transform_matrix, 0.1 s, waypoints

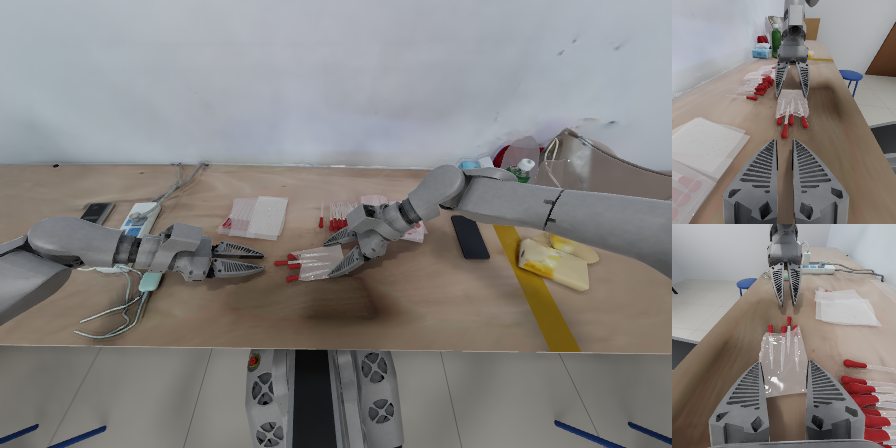R 328 -88 20, -1 72 -69, 100 1 0, 81. L 342 103 38, 4 -78 -62, -100 -5 0, 27. Base. Camera 79 -75 566, 55 -7 -83, -16 -99 -2
right matrix: -0.003 1.000 -0.005 0.328 0.694 0.006 0.720 -0.088 0.720 -0.001 -0.694 0.020; gripper: 0.081
left matrix: 0.033 -0.999 0.036 0.342 -0.619 -0.049 -0.784 0.103 0.785 0.003 -0.620 0.038; gripper: 0.027
base: 0.000 0.000 0.000

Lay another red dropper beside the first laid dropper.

right matrix: -0.002 1.000 -0.004 0.328 0.694 0.004 0.720 -0.088 0.720 -0.001 -0.694 0.020; gripper: 0.078
left matrix: 0.044 -0.998 0.033 0.344 -0.623 -0.053 -0.781 0.077 0.781 0.014 -0.624 0.033; gripper: 0.028
